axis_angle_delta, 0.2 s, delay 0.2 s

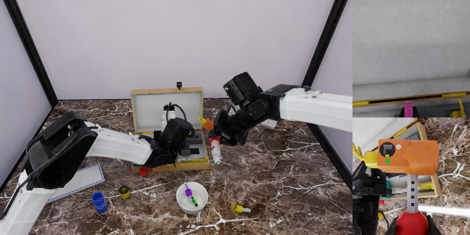R 348 -115 144, 34 45 -83, -23 -82 -53, 30. L 455 26 74, 92 1 -38, 1 -100 1, 7. Camera -169 -1 663, 76 0 -65, 0 -100 -1

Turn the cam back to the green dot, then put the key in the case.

right gripper: 1.7
left position: 0.1 0.6 0.0; rotation: 0.22 -0.21 0.95 1.7; gripper: 0.1
